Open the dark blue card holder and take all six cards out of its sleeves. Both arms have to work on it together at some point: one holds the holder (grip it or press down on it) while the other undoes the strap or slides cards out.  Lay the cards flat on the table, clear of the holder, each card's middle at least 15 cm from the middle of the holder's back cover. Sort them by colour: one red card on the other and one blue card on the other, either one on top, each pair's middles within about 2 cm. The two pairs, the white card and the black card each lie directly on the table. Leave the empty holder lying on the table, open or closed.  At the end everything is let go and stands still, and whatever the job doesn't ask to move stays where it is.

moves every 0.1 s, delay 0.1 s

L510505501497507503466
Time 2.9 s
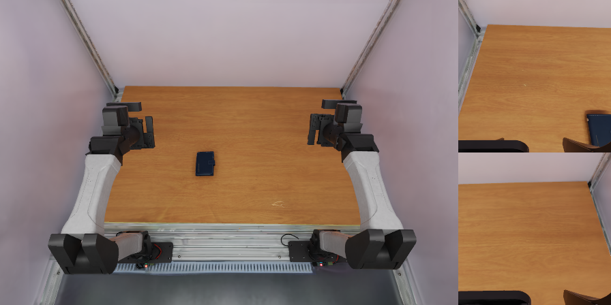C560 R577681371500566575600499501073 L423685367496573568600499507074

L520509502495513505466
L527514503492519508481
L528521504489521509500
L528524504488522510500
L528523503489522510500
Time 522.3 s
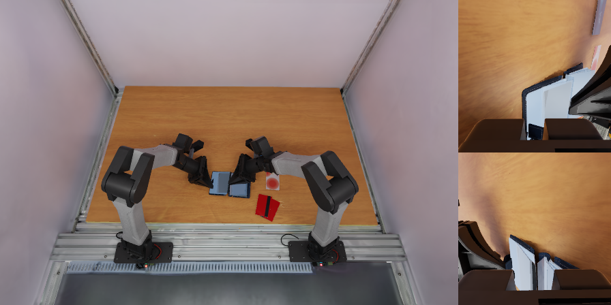C560 R499730349427568508568573494009 L483734342571569485569428497000

R501503500 L498506498501501503500
R501503500 L498506499501500503500
R501503500 L498506498501501503500
R501503500 L498506498501501503500
R501502500 L498506498501501503500
R501502500 L498506498501501503500
R501503500 L498506499501501503500
R501502500 L498506499501501503500
R501502500 L498506499501501503500
R501502500 L498506499501501503500
R501502500 L498506499501501503500
R501502500 L498506499501501503500
R501502500 L498506498501501503500
R501502500 L498506499501501503500
R501502500 L498506499501501503500
R503499500 L498506499501501503500
R505496499 L498506499501501503500
R507494499 L498506499501501503500
R509493499 L498506499501501503500
R508493499 L498506499501500503500
R507492499 L498506499501501503500
R507492499 L498506498501500503500
R507492500 L498506499501500503500
R506492500 L497506499501500503500
R506492500 L497506499501501503500
R506492500 L497506499501501503500
R506492500 L497506499501500503500
R506492500 L497506499501500503500
R506492500 L497506499501500503500
R506492500 L497506499501500503500
R506492500 L497506499501500503500
R506492500 L497506499501500503500
R506492500 L497505499500500503500
R506492500 L497505499501500503500
R506487500 L497506499501500503500
R505482500 L497506499501500503500
R506479501 L497506499501500503500
R505477504504499501500 L496505499500500503500
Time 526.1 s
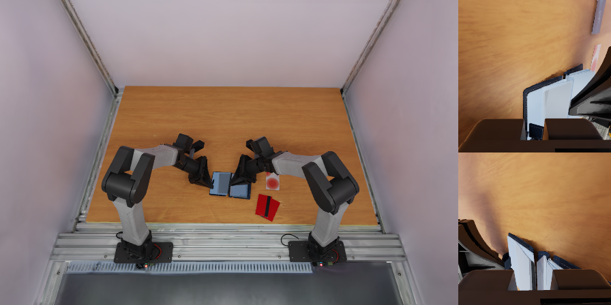C560 R500730347428569506569572492008 L484734342571569484569428496000

R504478506505499502500 L496506500500500503500
R502479508506499503500 L496505500501500503500
R501480510506500503500 L496505500
R501480509505500503500 L496505500
R501480509505500503500 L496505500
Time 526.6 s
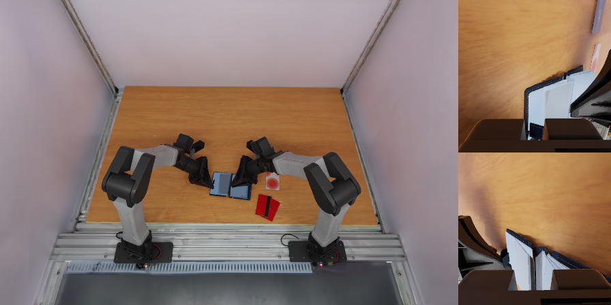C560 R501730346429571504570571491008 L484734342571569484569428496000

R501480510506500503500 L496505500
R499481510506500504500 L496505500
R497483509505500504500 L496505500
R496486506503500503500 L496505500
R496490504502500502500 L496505500501500503500
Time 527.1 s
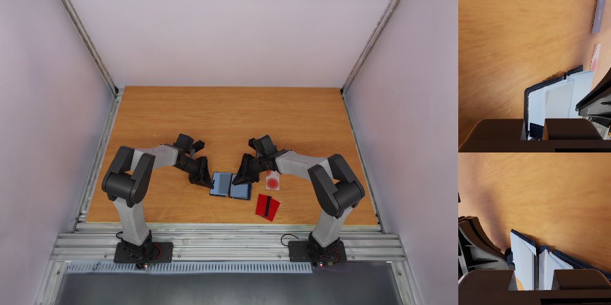C560 R503727347429570507570571493008 L484734342571569484569428496000

R497493503 L496505500
R498496501 L496505500
R498499500 L496505500
R499500499 L496505500
L496505500
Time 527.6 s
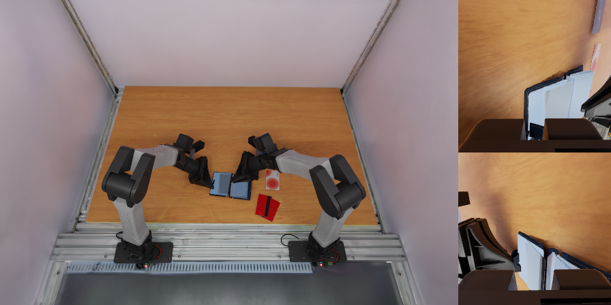C560 R502725348428569509569572495008 L484734342571569484569428496000

L496505500
R502502497499501499492 L496505500
R504505496499502497492 L496505500
R507508494498503495500 L496505500
R509511493498504493500 L496505500
R509511494499504494500 L496505500
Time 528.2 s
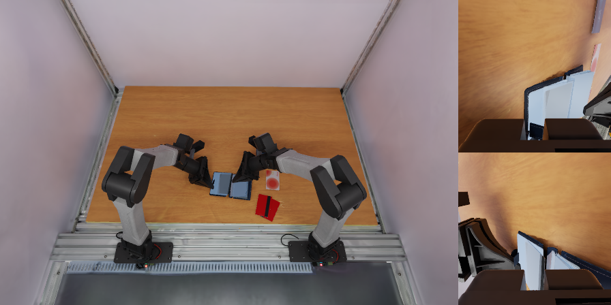C560 R502725348429570509570572494000 L484734342571569484569428496000

R506513495499503495514 L496505500
R503515493498502496509 L496505500
R501517493497501496507 L496505500501500503500
R500519492497501496495 L496505500
R499520493497501496505 L496505500
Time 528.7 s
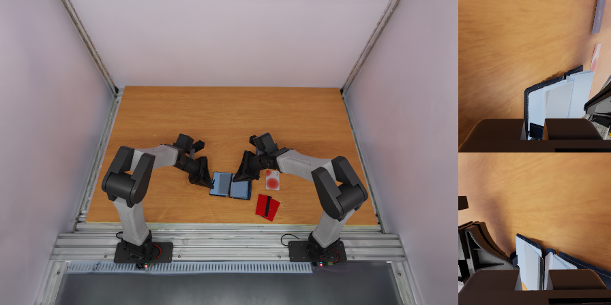C560 R503725349430571511571570494005 L484734342571569484569428496000

R498522493497501496500 L496505500
R500523493496501496500 L496505500
R502523492496501496500 L496505500
R503523492496501495500 L496505500
R504522492496501495500 L496505500
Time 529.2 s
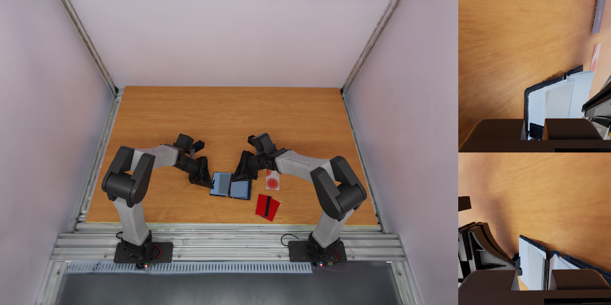C560 R501724349430570513570571495006 L484734342571569484569428496000

R504522491495501495500 L496505500
R504522491495501496500 L496505500
R504520491496500496500 L496505500
R504514493497500497500 L496505500
R502506497 L496505500
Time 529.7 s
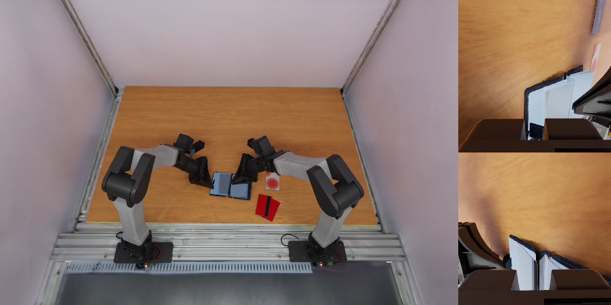C560 R502729348432573511572568492006 L484734342571569484569428496000

R501502499 L496505500
L496505500
L496505500
R499501500 L496505500
R498502500 L496505500
R497503500 L496505500
R497504500 L496505500
R497504500 L496505500
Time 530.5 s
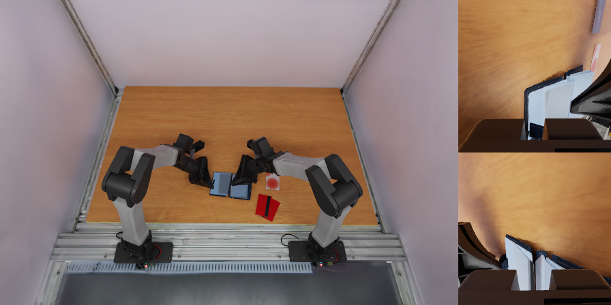C560 R501730347433573510573568492006 L484734342571569484569428496000

R497504500 L496505500
R497504500 L496505500
R498503500 L496505500
R500502501 L496505500
R500502501 L496505500
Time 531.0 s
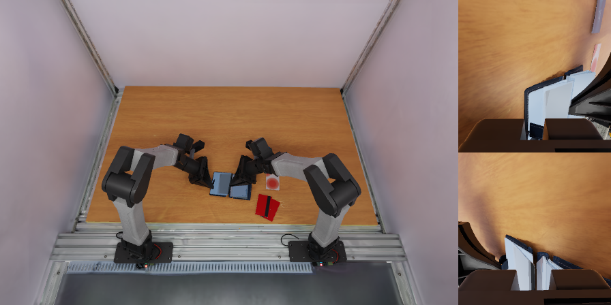C560 R500731347432573510573568492006 L484734342571569484569428496000

R500502501 L496505500
R500502501 L496505500
R500502501 L496505500
L496505500
L496505500
L496505500
L496505500
R500500502500500500494 L496505500
R499499502500500500494 L496505500
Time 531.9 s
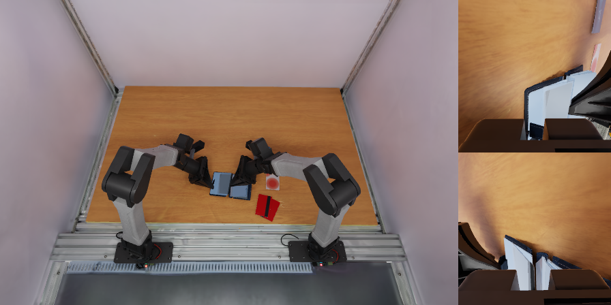C560 R500731347432573510573568491005 L484734342571569484569428496000

L496505500
L496505500
L496505500
L496505500
L496505500
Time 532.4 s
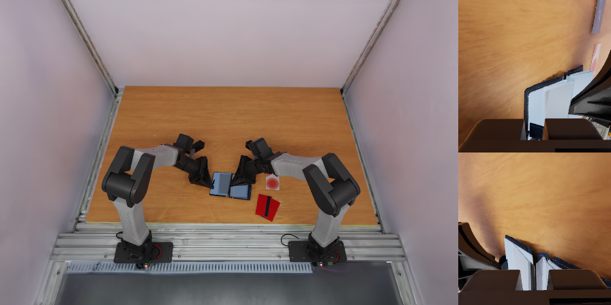C560 R500731347432573510572568491003 L484734342571569484569428496000

L496505500
L496505500
L496505500
L496505500
L496505500
L496505500
L496505500
R501498501 L496505500
R503498500 L496505500
R504497500 L496505500
R506497500 L496505500
R506496499 L496505500
R507496498 L496505500
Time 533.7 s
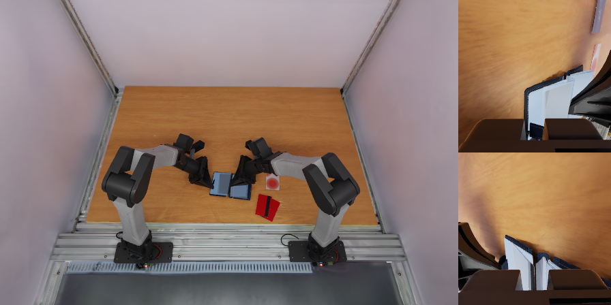C560 R500731347432573509573568491003 L484734342571569484569428496000

R507496498 L496505500
R506496498 L496505500
R506496498 L496505500
R506496499 L496505500
R506496499 L496505500
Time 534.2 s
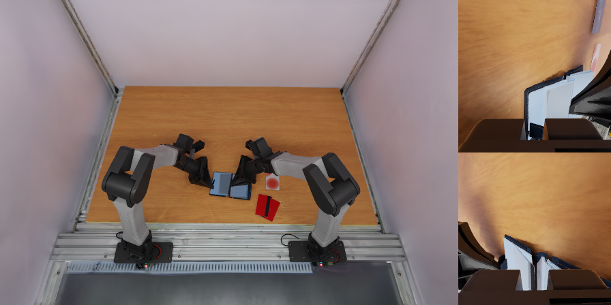C560 R500731347432573509573568492003 L484734342571569484569428496000

R505496499 L496505500501500503500
R504497499 L495505500501500503500
R503498499 L495505501501499503500
R501498500 L495505501501499503500
R498499499 L495505501500499503500
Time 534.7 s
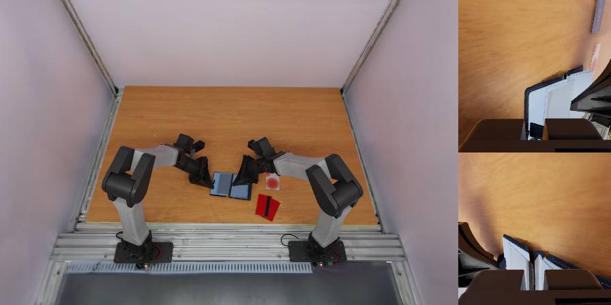C560 R503730347433574510573568491000 L484734342571569484569428496000

R496499497 L495505500500499503500
R496499497 L495505501501499503500
R497499498 L495505501
R497499499 L495505501
R497499499 L495505501500499503500
R498499499 L495505500500499503500
R498499499 L495505501
R498499499 L495505501
R498499499 L495505501
R498500499 L495505501
R498500499 L495505501501499503500
R498500499 L495505501
L495505500500499503500
L495505500
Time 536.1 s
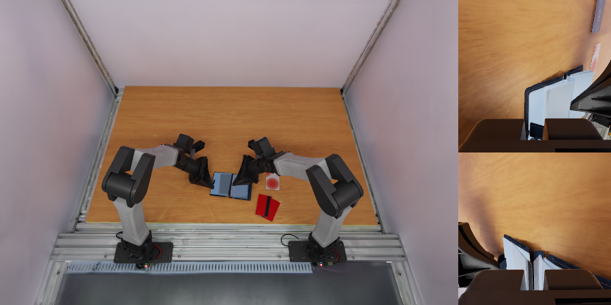C560 R503730347433573510573568492000 L484734342571569484569428496000

L495505501
L495505501
R499500500500500500514 L495505501
R499500500500500500509 L495505501
R499500500500500499508 L495505501
R502502500 L495505501501499503500
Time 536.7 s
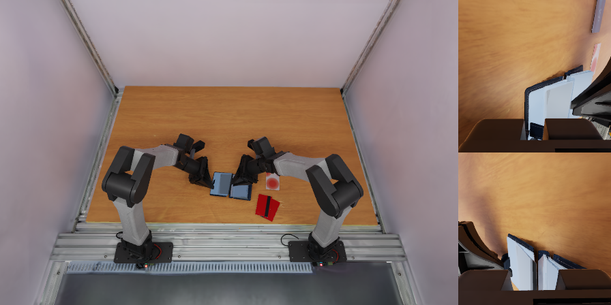C560 R502729347431572510572569492010 L484734342571569484569428496000

R501503501 L495505501
R500503503 L495505501
R499504503 L495505501
R498506504 L495505500
R499506504 L495505501500499503500
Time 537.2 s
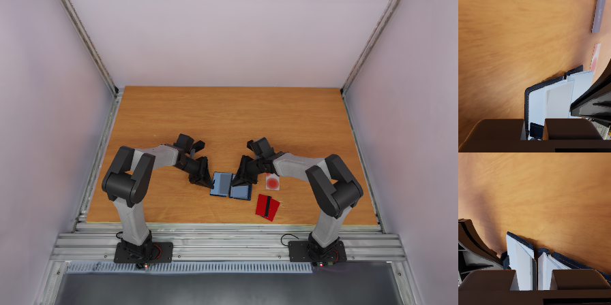C560 R501730346432573509572569492007 L484734342571569484569428496000

R499505505 L495505500
R500506505 L495505501
R500506505 L495505501
R500506505 L495505501
R500505505 L495505501
R500504505 L495505501
R500503505 L495505501501499503500
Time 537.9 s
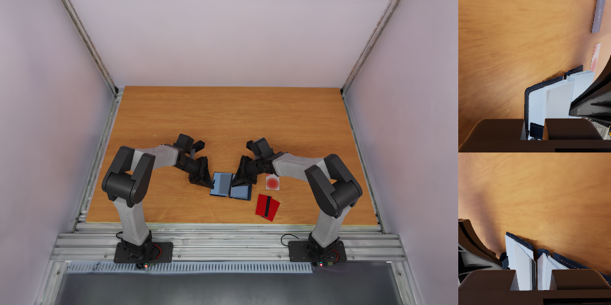C560 R501730346432573509572569492007 L484734342571569484569428496000

R500503504 L495505501
R501501504 L495505500
R501501503 L495505501500499503500
R501500503 L495505501
R501500502 L495505501
R501500502 L495505501
L495505501
L495505501
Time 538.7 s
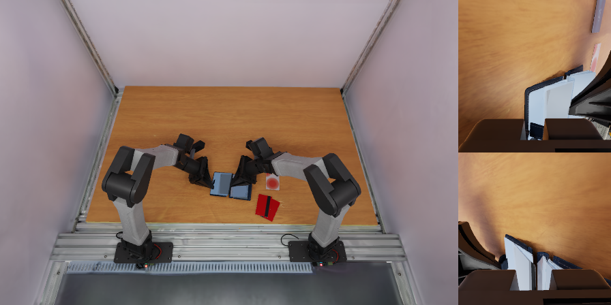C560 R501731347433573509573568491007 L484734342571569484569428496000

L495505501
L495505501
L495505501
R501499500 L495505501
R502499499 L495505501
R501499499 L495505501
R501498499 L495505501
R501499499 L495505501
R501499499 L495505501
R501499499 L495505501
R501499499 L495505501
R500499499 L495505501
R500499499 L495505501
L495505501
L495505501
L495505501
L495505501
L495505501
L495505501
R501499499500500501493 L495505501
R501499499500501501493 L495505501
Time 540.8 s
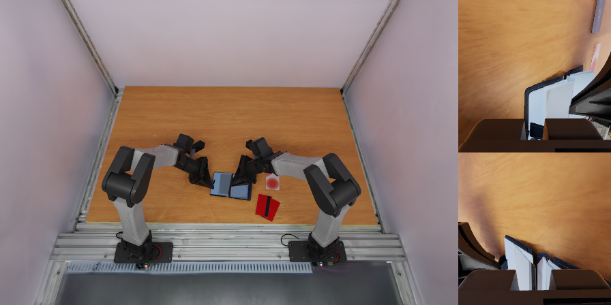C560 R501731347433574510573568492004 L484734342571569484569428496000

L495505501
L495505501
L495505501
L495505501
L495505501
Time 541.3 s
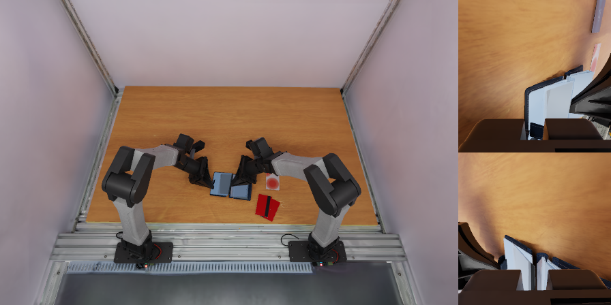C560 R501731347433574510573568492002 L484734342571569484569428496000

L495505501501499503500
L495505501501499503500
L495505501
L495505501
L495505501
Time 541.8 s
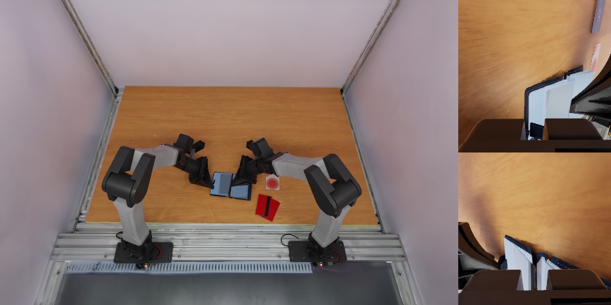C560 R501731347433573511573568492002 L484734342571569484569428496000

L495505501
L495505501500499503500
L495505501500499503500
L495505501
L495505501501499503500
L495505501
R500499500 L495505501500499503500
R501499499 L495505501
L495505501
L495505501
R501499500 L495505501501499503500
L495505501
R501498500 L495505501500499503500
L495505500500499503500
L495505501501499503500
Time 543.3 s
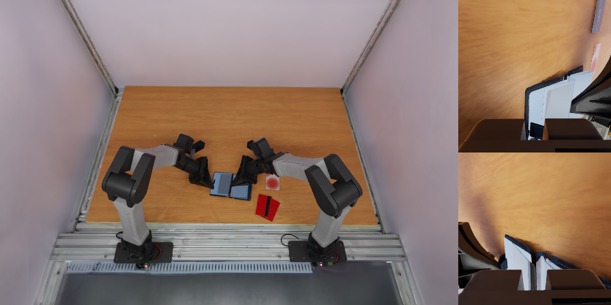C560 R502731347433573510573568491001 L484734342571569484569428496000

L495505501501499503500
L495505500500499503500
L495505501500499503500
L495505501501499503500
L495505501501499503500
L495505501501499503500
L495505501500499503500
L495505501500499503500
R499500500500499500514 L495505501501499503500
R499500500500499500508 L495505501501499503500
R499500500500499500507 L495505501500499503500
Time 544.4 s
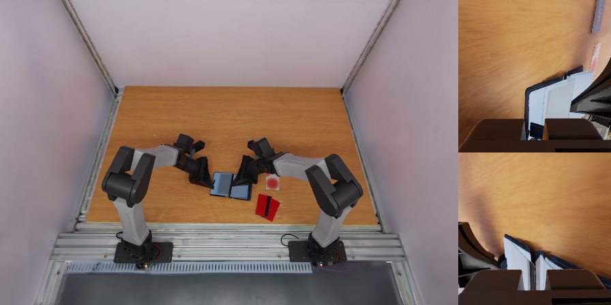C560 R502730347432573510572568491007 L484734342571569484569428496000

R500503501 L495505501500499503500
R500503502 L495505501501499503500
R500503502 L495505501501499503500
R499502502 L495505501501499503500
R499502502 L495505501500499503500
R498502502 L495505501500499503500
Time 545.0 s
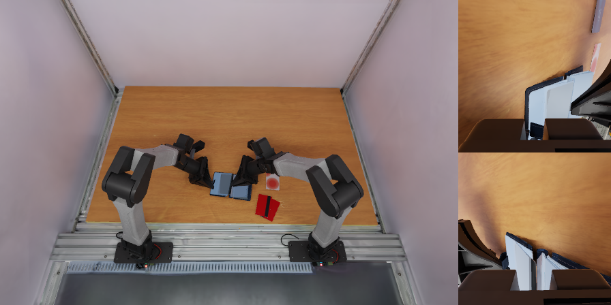C560 R502730346432573510572568492006 L484734342571569484569428496000

R497501502 L495505501501499503500
R497501503 L495505501501499503500
R496501503 L495505501501499503500
R496501502 L495505501500499503500
R497501502 L495505501500499503500
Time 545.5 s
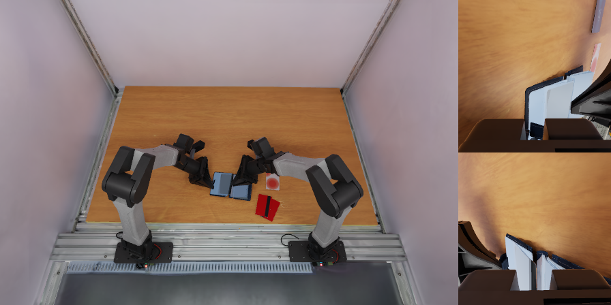C560 R502730347433573510573568492006 L484734342571569484569428496000

R497501501 L495505501501499503500
R496500501 L495505501501499503500
R497500500 L495505501500499503500
R498500500 L495505501500499503500
L495505501501499503500
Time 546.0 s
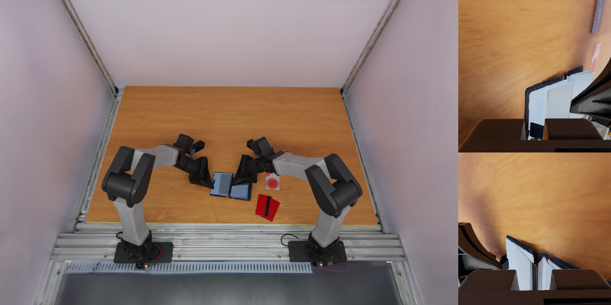C560 R501730347433573510573568492006 L484734342571569484569428496000

L495505501501499503500
L495505501501499503500
L495505501501499503500
L495505501500499503500
L495505501500499503500
L495505501501499503500
L495505501501499503500
R500500500 L495505501500499503500
R502500499 L495505501500499503500
L495505501501499503500
L495505501501499503500
L495505501500499503500
L495505501500499503500
L495505501501499503500
L495505501501499503500
L495505501500499503500
L495505501500499503500
L495505501501499503500
L495505501
R502500499 L495505501501499503500
R503500498 L495505501500499503500
R502500498 L495505501500499503500
R502500498 L495505501501499503500
R502500498 L495505501501499503500
R502500498 L495505501500499503500
R502500498 L495505501501499503500
R502500498 L495505501501499503500
R502500499 L495505501500499503500
L495505501500499503500
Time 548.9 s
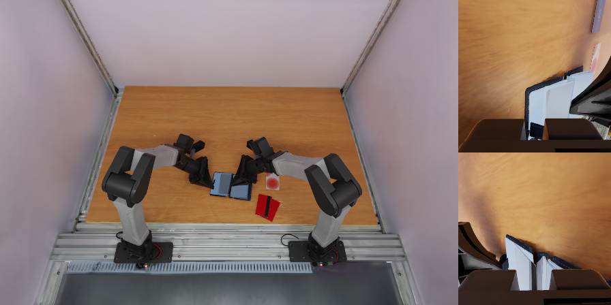C560 R501730347433573509573568491006 L484734342571569484569428496000

L495505501
L495505501501499503500
L495505501501499503500
L495505501500499503500
L495505501500499503500
R500500501500501499494 L495505501501499503500
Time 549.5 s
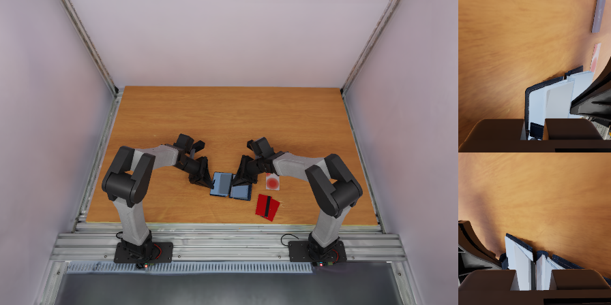C560 R502730347432573509573568492006 L484734342571569484569428496000

R500500501500501499494 L495505501501499503500
L495505501
R499499502 L495505501500499503500
R499499502 L495505501
R499498502 L495505501
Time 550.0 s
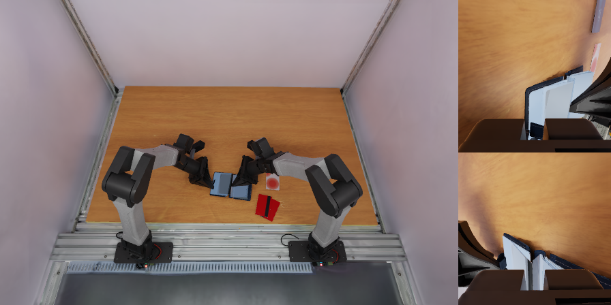C560 R502731347433574509573567491000 L484734342571569484569428496000

R499498501 L495505501
R499499501 L495505501501499503500
R499499501 L495505501501499503500
R499499501 L495505501501499503500
R499499500 L495505501
R498499500 L495505501500499503500
L495505501500499503500
L495505501501499503500
L495505501501499503500
L495505501500499503500
L495505501500499503500
L495505501501499503500
R500498501501500501514 L495505501501499503500
R500496501501500501509 L495505501
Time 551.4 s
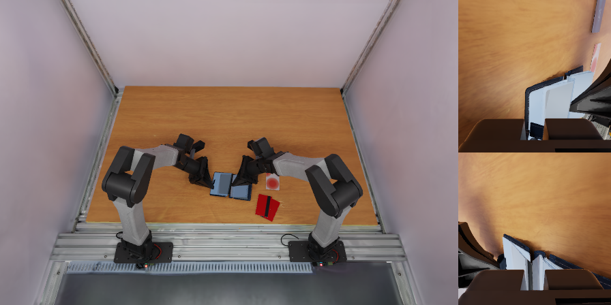C560 R502730347433574510573567491001 L484734342571569484569428496000

R500496500500499500507 L495505501500499503500
R502501499 L495505501500499503500
R500503500 L495505501501499503500
R498503501 L495505501
R498504502 L495505501
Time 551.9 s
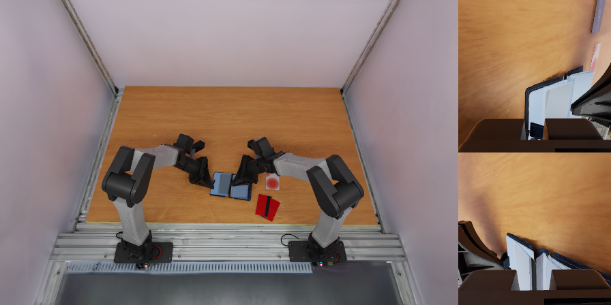C560 R502729347433573510573568490006 L484734342571569484569428496000

R498505502 L495505501501499503500
R497505502 L495505501500499503500
R496506502 L495505501500499503500
R496506502 L495505501
R497506501 L495505501501499503500
R497507501 L495505501501499503500
R497506500 L495505501500499503500
R497506501 L495505501501499503500
R497506500 L495505501501499503500
R497505501 L495505501501499503500
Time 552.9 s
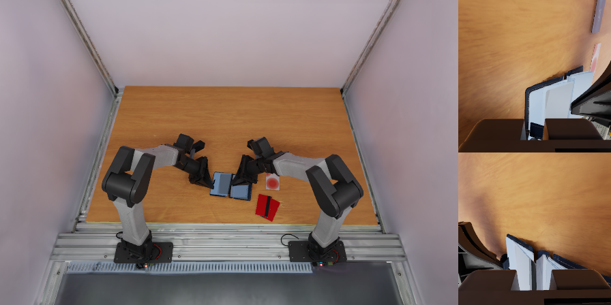C560 R501730347433573510573568491006 L484734342571569484569428496000

R498502502 L495505501500499503500
L495505501501499503500
L495505501501499503500
L495505501
L495505501500499503500
R501500500501500500494 L495505501500499503500
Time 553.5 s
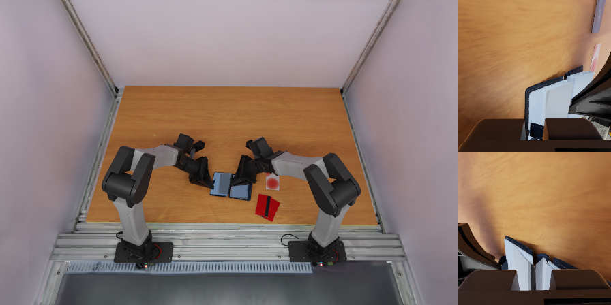C560 R501731347433574510573568491006 L484734342571569484569428496000

R500500500501500500494 L495505501501499503500
L495505501501499503500
L495505501
L495505501500499503500
L495505501500499503500
L495505501
L495505501501499503500
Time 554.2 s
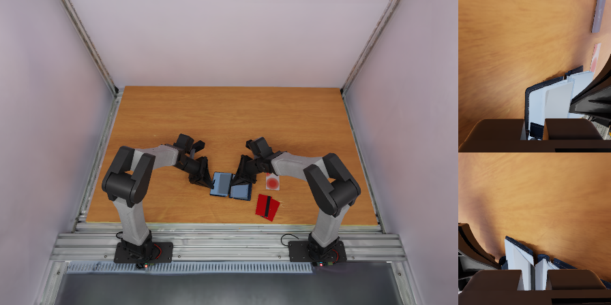C560 R501731347433574510573568491002 L484734342571569484569428496000

L495505501
L495505501
L495505501501499503500
L495505501500499503500
L495505501501499503500
L495505501501499503500
L495505501501499503500
L495505501500499503500
R501500499 L495505501501499503500
R501500499 L495505501501499503500
R501500499 L495505501500499503500
R501500499 L495505501500499503500
L495505501
L495505501501499503500
L495505501501499503500
L495505501500499503500
L495505501
L495505501501499503500
L495505501501499503500
L495505501
L495505501501499503500
L495505501500499503500
R501500499 L495505501500499503500
L495505501
R501499499 L495505501
L495505501501499503500
R501499499 L495505501501499503500
L495505501500499503500
R501499499 L495505501501499503500
R501499499 L495505501501499503500
R501499499 L495505501500499503500
R502499499 L495505501501499503500
R502498499 L495505501501499503500
R502498499 L495505501500499503500
